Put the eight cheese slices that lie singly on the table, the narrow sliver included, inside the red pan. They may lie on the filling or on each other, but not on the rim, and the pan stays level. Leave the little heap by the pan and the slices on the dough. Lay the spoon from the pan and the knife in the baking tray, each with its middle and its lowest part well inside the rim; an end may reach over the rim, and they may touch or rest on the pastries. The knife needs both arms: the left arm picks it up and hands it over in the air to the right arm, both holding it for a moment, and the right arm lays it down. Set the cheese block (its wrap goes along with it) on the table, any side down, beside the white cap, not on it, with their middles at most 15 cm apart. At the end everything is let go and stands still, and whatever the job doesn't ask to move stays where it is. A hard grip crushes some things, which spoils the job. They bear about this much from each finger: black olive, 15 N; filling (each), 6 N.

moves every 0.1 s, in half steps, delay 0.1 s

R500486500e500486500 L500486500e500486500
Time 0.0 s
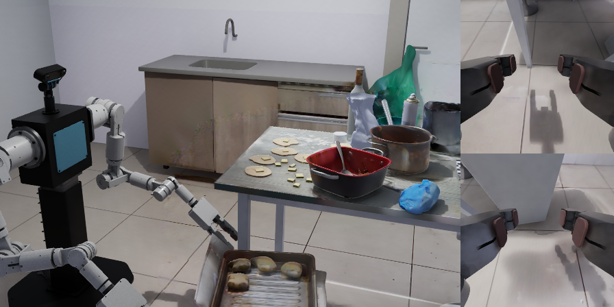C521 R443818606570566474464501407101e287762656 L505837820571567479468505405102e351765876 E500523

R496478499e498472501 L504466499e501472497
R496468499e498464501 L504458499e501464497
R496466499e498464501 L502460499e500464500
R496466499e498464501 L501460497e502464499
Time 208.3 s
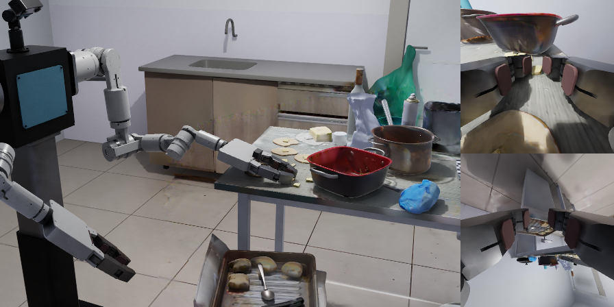C521 R426704556561574529465493593054e303679547 L557684675588525460458503409026e394682762 E520557

hold
hold
hold
hold
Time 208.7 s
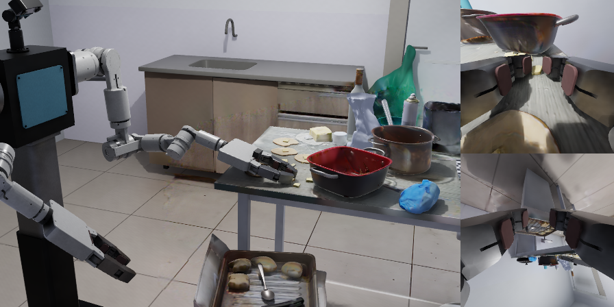C521 R426704556561574529465493593058e303679547 L557684675588525460458503409026e394682762 E520557

hold
hold
hold
hold
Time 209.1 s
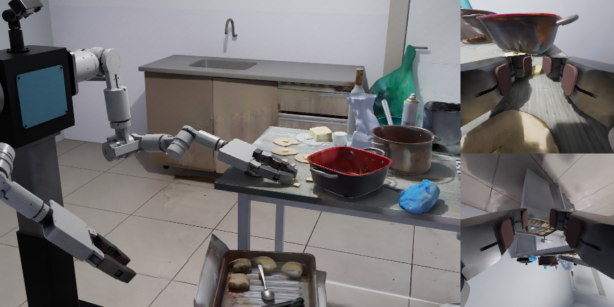C521 R426704556561574529465493593057e303679547 L557684675588525460458503409026e394682762 E520557

hold
hold
hold
hold
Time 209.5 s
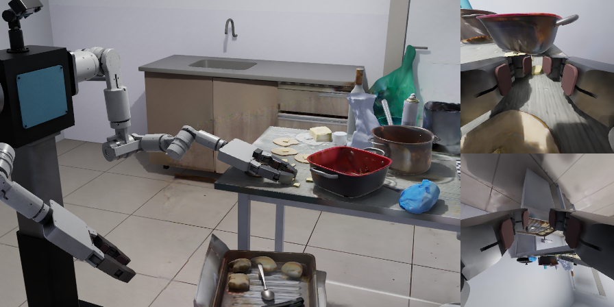C521 R426704556561574529465493593055e303679547 L557684675588525460458503409026e394682762 E520557

R500500500500500500505
hold
hold
R500502500500500500506
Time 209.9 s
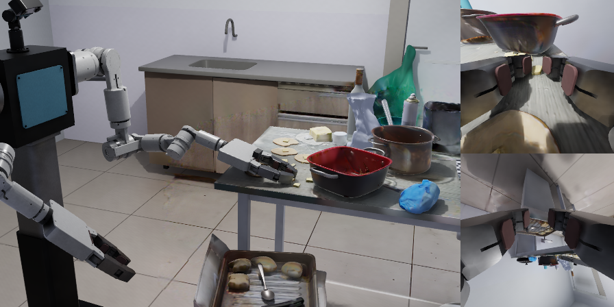C521 R426704556561574529465493593055e303679547 L557684675588525460458503409026e394682762 E520557

hold
hold
R500500500500500500506
hold
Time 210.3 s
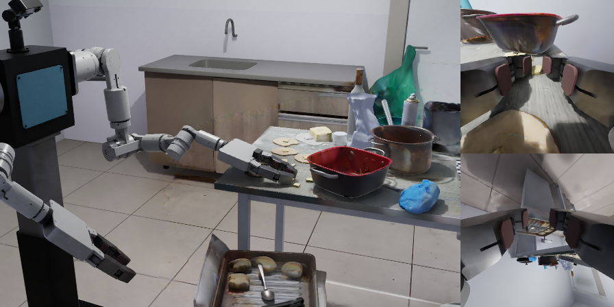C521 R426704556561574529465493593058e303679547 L557684675588525460458503409026e394682762 E520557

hold
R500500500500500500505
hold
hold
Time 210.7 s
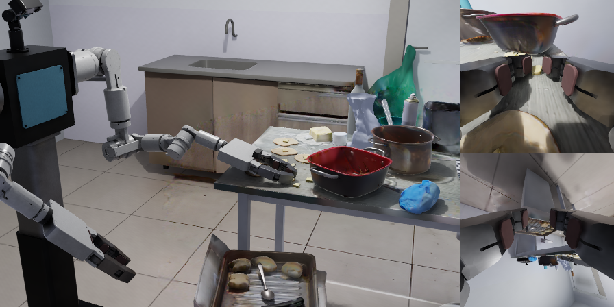C521 R426704556561574529465493593056e303679547 L557684675588525460458503409026e394682762 E520557

hold
hold
hold
hold
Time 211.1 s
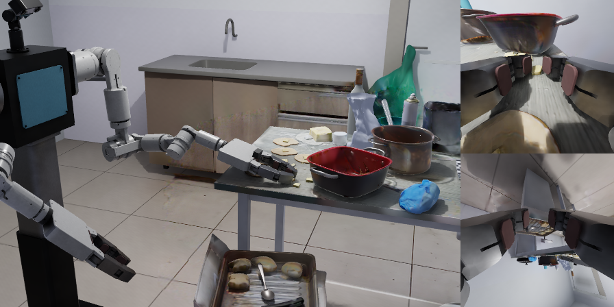C521 R426704556561574529465493593055e303679547 L557684675588525460458503409026e394682762 E520557

hold
hold
hold
R500502500500500500505
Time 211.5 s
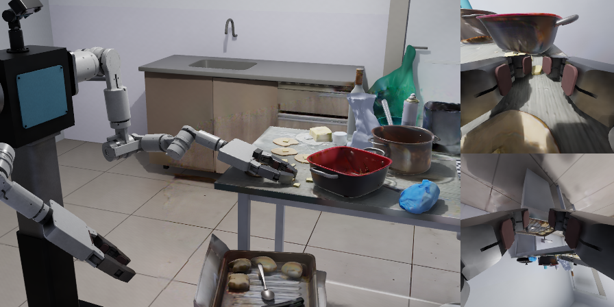C521 R426704556561574529465493593056e303679547 L557684675588525460458503409026e394682762 E520557

L500490500
L500480500
R500500500500500500506 L500466500
L500454500
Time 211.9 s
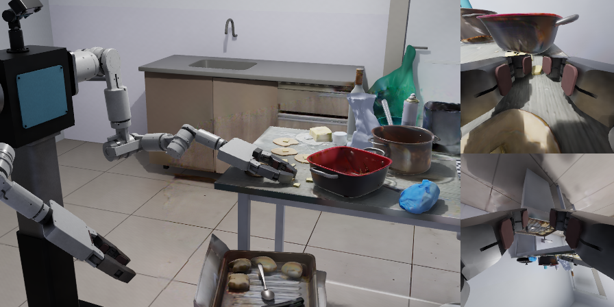C521 R426704556561574529465493593059e303679547 L556684675588526460458503409026e394682762 E520557

L500454498
R500500500500500500505 L500460498
L500476498
L500490500
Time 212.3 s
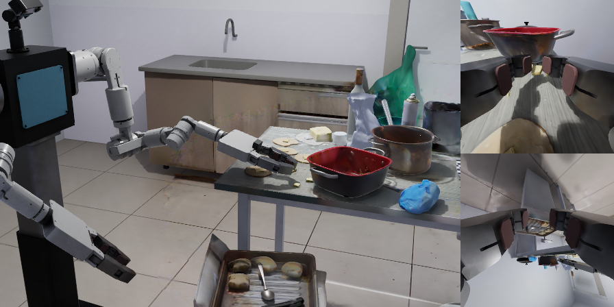C521 R426704556561574529465493593056e303679547 L556675675588526460458503409026e398681763 E520557

hold
hold
hold
hold
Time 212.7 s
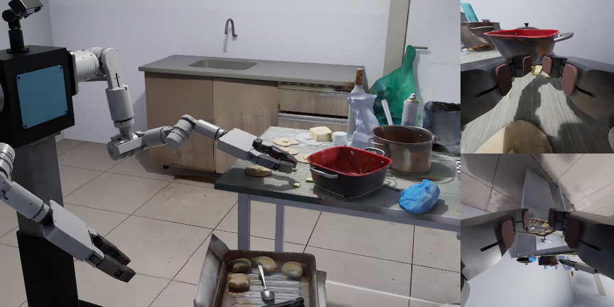C521 R426704556561574529465493593055e303679547 L556674675588526460458503409026e399681764 E520557

hold
hold
hold
hold
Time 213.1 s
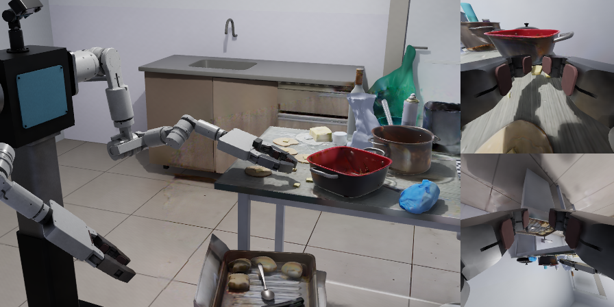C521 R426704556561574529465493593057e303679547 L556674675588526460458503409026e399681764 E520557

hold
hold
R500502500500500500505
hold
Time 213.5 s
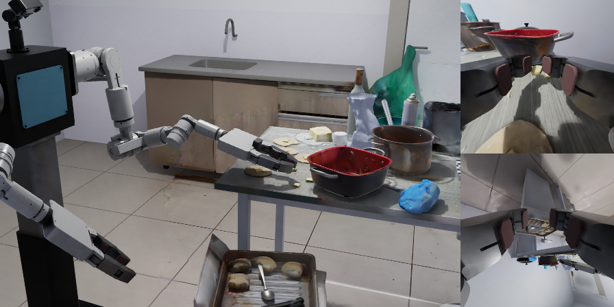C521 R426704556561574529465493593057e303679547 L556674675588526460458503409026e399681764 E520557

hold
R500500500500500500505
hold
hold
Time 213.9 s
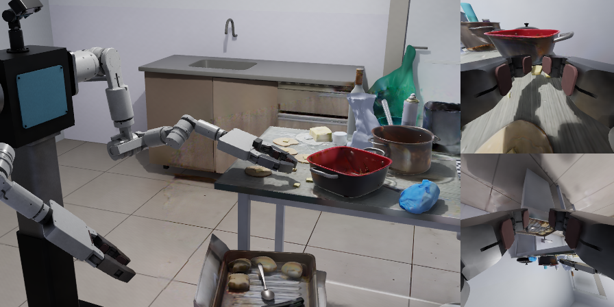C521 R426704556561574529465493593054e303679547 L556674675588526460458503409026e399681764 E520557

R500500500500500500506
hold
hold
R500502500500500500506
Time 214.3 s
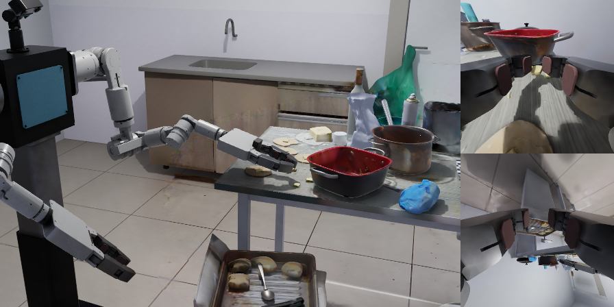C521 R426704556561574529465493593055e303679547 L556674675588526460458503409026e399681764 E520557

hold
hold
R500500500500500500505
hold
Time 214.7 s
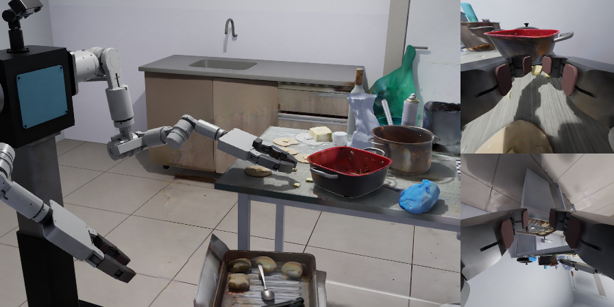C521 R426704556561574529465493593058e303679547 L556674675588526460458503409026e399681764 E520557

hold
hold
hold
hold
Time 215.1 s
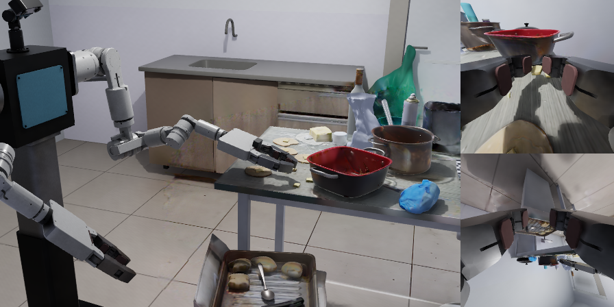C521 R426704556561574529465493593057e303679547 L556674675588526460458503409026e399681764 E520557

hold
hold
hold
hold
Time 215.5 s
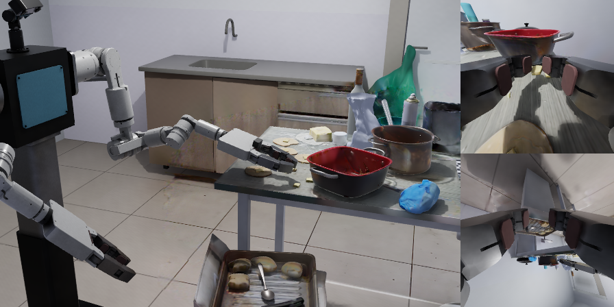C521 R426704556561574529465493593055e303679547 L556674675588526460458503409026e399681764 E520557

R500500500500500500505
hold
hold
R500500500500500500506
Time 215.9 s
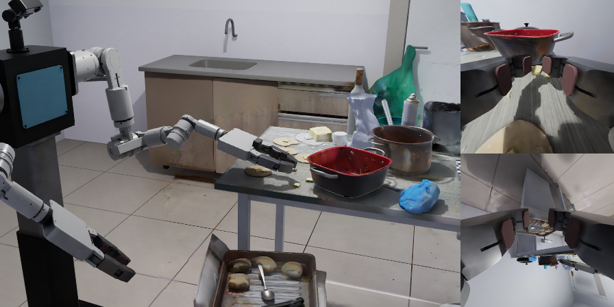C521 R426704556561574529465493593056e303679547 L556674675588526460458503409026e399681764 E520557

hold
hold
R500500500500500500506
hold
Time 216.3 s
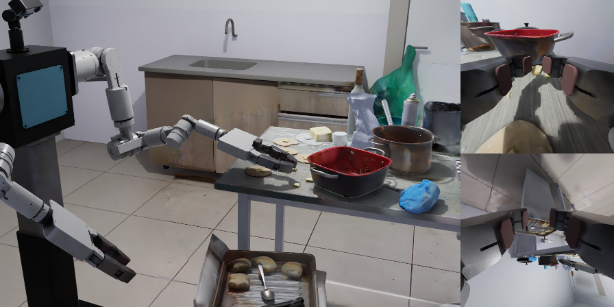C521 R426704556561574529465493593059e303679547 L556674675588526460458503409026e399681764 E520557

hold
R500502500500500500505
hold
hold
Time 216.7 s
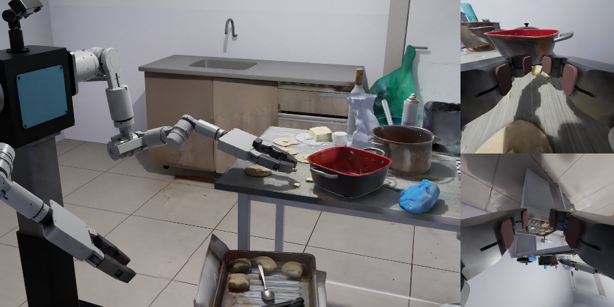C521 R426704556561574529465493593055e303679547 L556674675588526460458503409026e399681764 E520557

R500500500500500500505
hold
hold
hold
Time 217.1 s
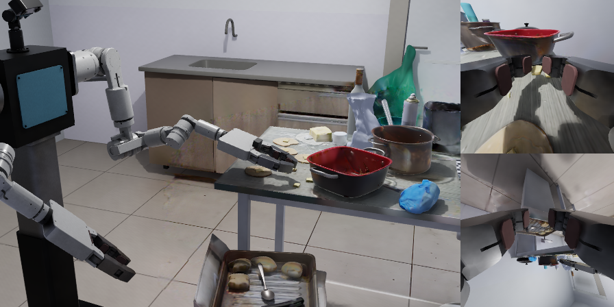C521 R426704556561574529465493593055e303679547 L556674675588526460458503409026e399681764 E520557

hold
hold
L498486500500500502500
L494472500500500504500
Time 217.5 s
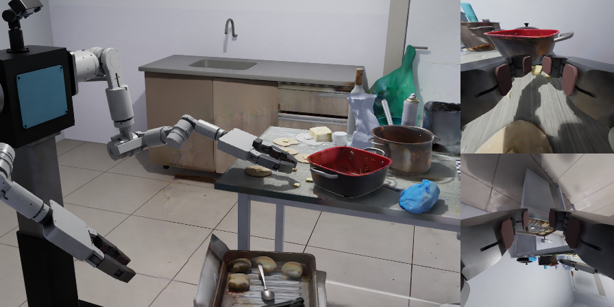C521 R426704556561574529465493593058e303679547 L556674675588526460458503409026e400680764 E520557

L506432500502500508500
L518404499505500512500
L550386497505502510500
L576392496505504512500
